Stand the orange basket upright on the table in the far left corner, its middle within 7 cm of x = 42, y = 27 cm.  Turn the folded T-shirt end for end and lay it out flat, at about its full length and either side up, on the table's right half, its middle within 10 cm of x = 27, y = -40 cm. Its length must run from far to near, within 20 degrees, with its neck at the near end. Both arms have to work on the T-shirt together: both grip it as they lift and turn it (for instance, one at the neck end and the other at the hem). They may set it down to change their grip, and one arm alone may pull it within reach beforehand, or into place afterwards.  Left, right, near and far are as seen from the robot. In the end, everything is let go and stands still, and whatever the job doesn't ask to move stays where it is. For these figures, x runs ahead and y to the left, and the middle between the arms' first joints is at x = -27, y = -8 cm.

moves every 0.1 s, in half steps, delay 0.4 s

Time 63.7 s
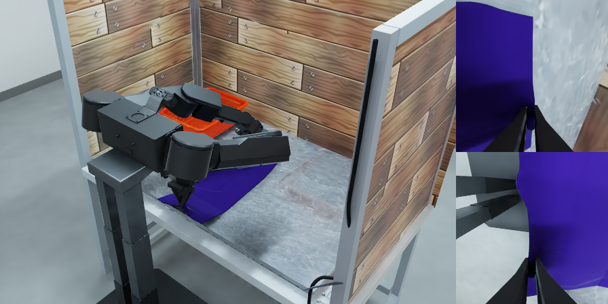C534 R459786580490598485559518579009e537718588 L539797686532587539552450569009e465709650

R503494516 L486516514
R503492516 L486516514
R502492514 L488514510
R502496512 L492508506
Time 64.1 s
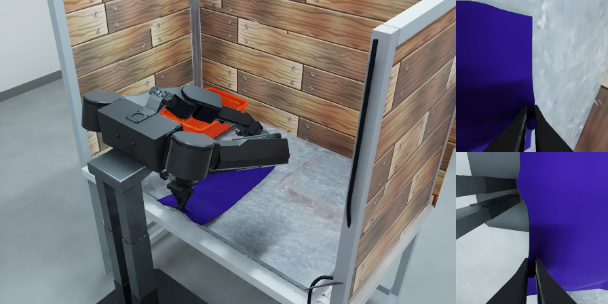C534 R458787579491598485559518579009e537720588 L539798687531587539552450569009e465710649

R502496509 L495504504
R502498506 L497504503
R501498504 L497504503
L497502500
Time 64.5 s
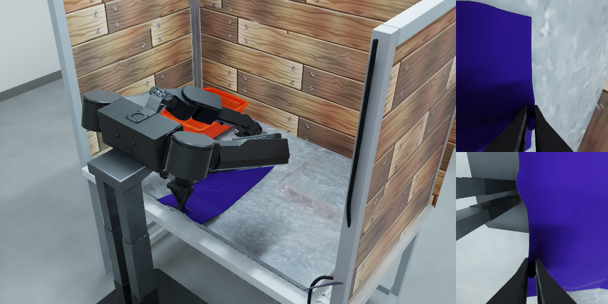C534 R458787580490598485559518579009e537720588 L538799688530587540552450569008e465711649

hold
L499502496
hold
hold
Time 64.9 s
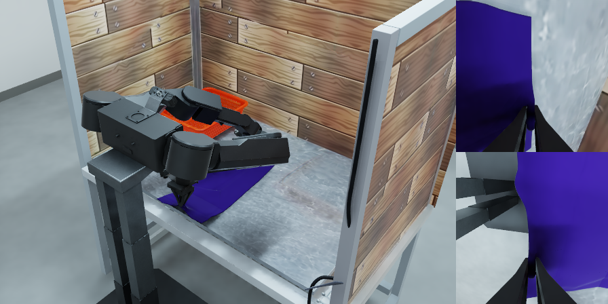C534 R458787581490599486559517579009e537719588 L537799688530586541552450569008e465711649

L500500497500500500522
L500500497500500500522
L502502496497500500518
L499502493
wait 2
L503500495
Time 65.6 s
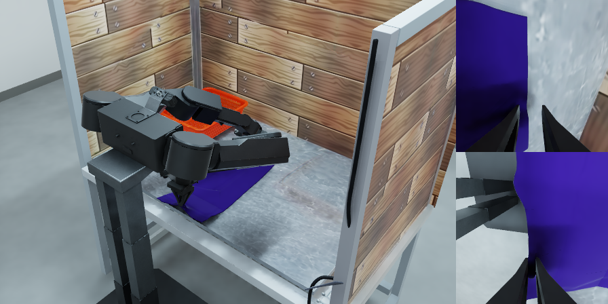C534 R458786581491599486559517579009e537719588 L538799689530586542551449569027e465711649

L502502496
hold
L492472496
L485444492
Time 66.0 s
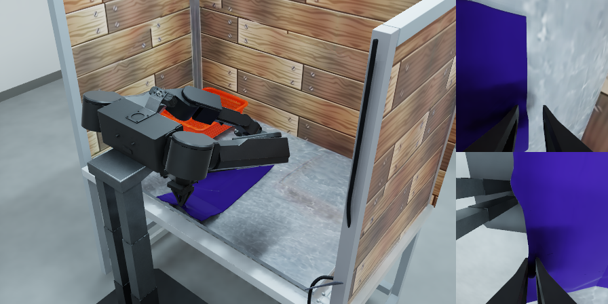C534 R458786581490599486559517579009e537719588 L537799689530586541551449569028e464710650

L489428483497506497500
R520512486500502500493 L484418493
R538522474503504500493 L477416488
R552528462 L476426481
R560530447495504494493e554526421 L473430481
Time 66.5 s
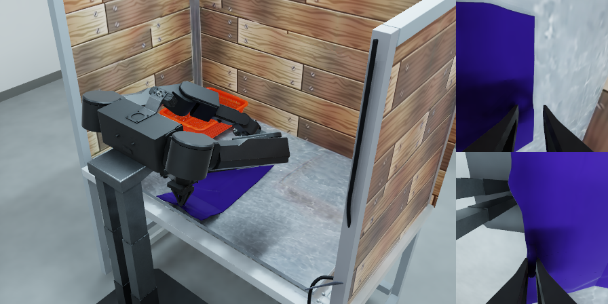C534 R458786581491599486559517579009e537719588 L535796686528587540553451570029e461706654

R555528447e554534411 L469428479
R540528438494506502493 L469428482
R545524447496506501493 L467426486
R552518449497502500493e547510404 L466424481
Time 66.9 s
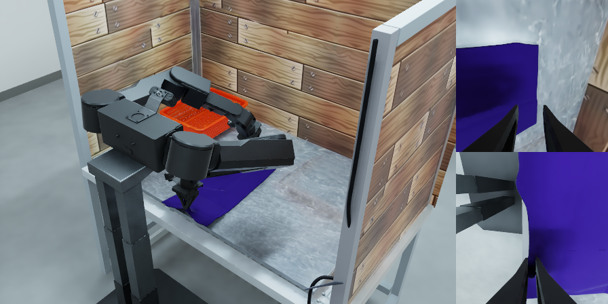C534 R464790580492599491559512579008e541719582 L529784683528587540553451569029e452696663

R557516455e549512389 L467428483
R562516456494510499493 L487448490
R566514463499506498493 L500470500
R570512475502506496493e532486395 L507482505
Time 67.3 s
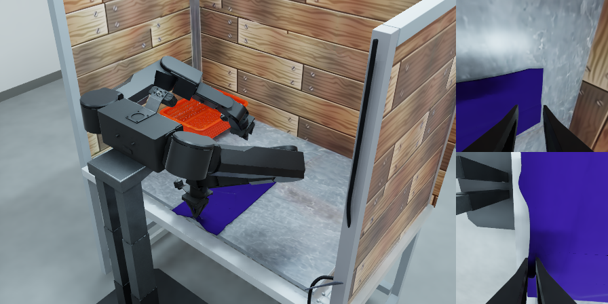C534 R473795574493599493559510580009e549722569 L521774679528587540553451569029e444688668

R583510475499508493493e532484382 L506484508
R579512479500514497493 L506484508
R572512477499510496493 L506484508
R576508481501508494493e512476412 L506484508
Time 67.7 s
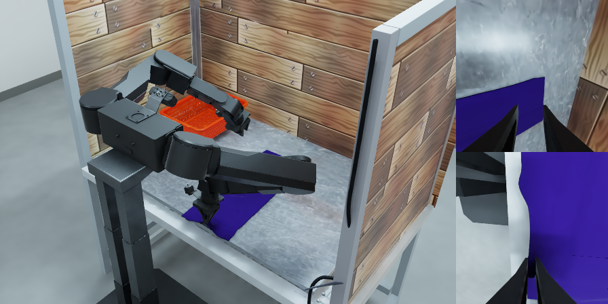C534 R484796569492599494559510580009e557720552 L517768677529587539554451569029e439683671

R584504485501506494493e510472406 L504486507
R581508482501512494493 L502492506
R578512474499510496493 L500496503
R577508477502506496493
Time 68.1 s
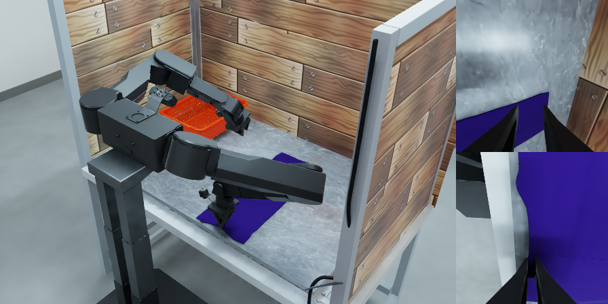C534 R498797566494600495560507580009e562715533 L518767677530587540553450569029e439683671

R583504481501508492493
R586506478499510493493e496474439
R579506479499506496493e495480441
R579506479501510494493
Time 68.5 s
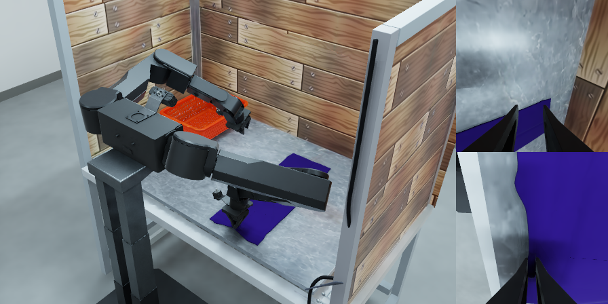C534 R509798564494600497562506578008e563710522 L518766677530586540553450569029e439682670

R550510476499508496493
R540506477499506496493
R536504481
R543502483499506496493
